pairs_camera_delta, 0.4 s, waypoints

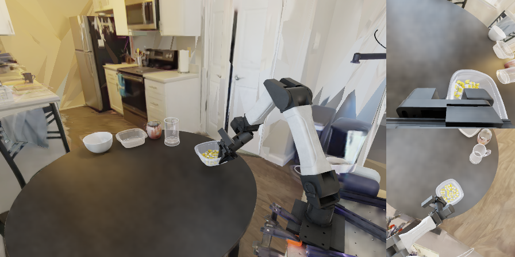R 128 155 991, -74 62 24, -37 -68 63, 14. Camera 625, 0 -91 -41

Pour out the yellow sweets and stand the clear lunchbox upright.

position x=-2 y=+1 z=-1 rotation rx=-0.1 ry=-0.8 rz=+0.6 grip=-14
